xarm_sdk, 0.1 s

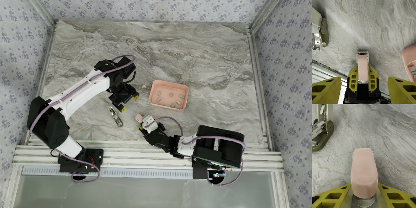R 158 18 18, 61 60 -51, 71 -71 1, 26. L 226 86 107, -19 -23 -95, 73 -68 2, 52. Camera -31 -37 909, 31 0 -95, 3 -100 0
right.set_servo_cartesian([157.8, 17.8, 17.9, 178.9, -59.0, 46.0])
right.set_gripper_position(239)
left.set_servo_cartesian([225.8, 85.8, 107.1, 179.1, 17.4, 46.9])
left.set_gripper_position(474)

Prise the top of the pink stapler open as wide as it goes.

right.set_servo_cartesian([157.8, 19.1, 20.1, 179.2, -59.7, 45.8])
right.set_gripper_position(0)
left.set_servo_cartesian([219.8, 83.9, 113.1, 180.6, 17.5, 47.8])
left.set_gripper_position(479)
